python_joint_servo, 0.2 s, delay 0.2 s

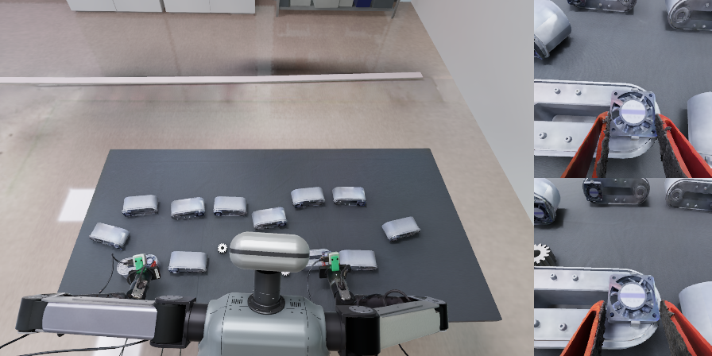R joints -20 119 -34 -124 -81 88, 318 -251 78, 86 11 -50, 15 -99 4, 38. L joints 26 87 -39 124 64 -122, 254 474 81, 77 17 -62, 24 -97 3, 38. Camera -129 7 1303, 57 1 -82, 5 -100 2
right.servo_j([-0.354, 2.073, -0.590, -2.159, -1.411, 1.533])
right.gripper.move(0.038)
left.servo_j([0.450, 1.516, -0.673, 2.167, 1.115, -2.132])
left.gripper.move(0.038)

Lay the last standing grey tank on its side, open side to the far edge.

right.servo_j([-0.304, 2.035, -0.509, -2.099, -1.428, 1.492])
right.gripper.move(0.000)
left.servo_j([0.440, 1.488, -0.661, 2.151, 1.088, -2.033])
left.gripper.move(0.000)
